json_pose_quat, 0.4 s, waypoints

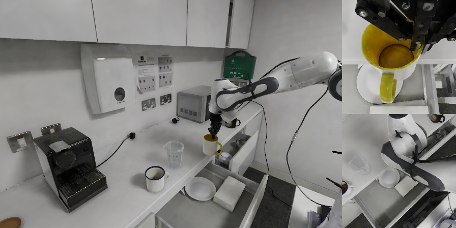R 593 -49 129, 2 0 -100, -1 -100 0, 5. Camera 228 773 601, 61 -71 -35, -76 -65 0
{"arm": {"position": [0.593, -0.049, 0.129], "rotation": [0.002, 1.000, -0.007, 0.009], "gripper": 0.005}}

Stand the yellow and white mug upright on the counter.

{"arm": {"position": [0.693, -0.188, 0.129], "rotation": [-0.001, 1.000, -0.008, -0.001], "gripper": 0.000}}
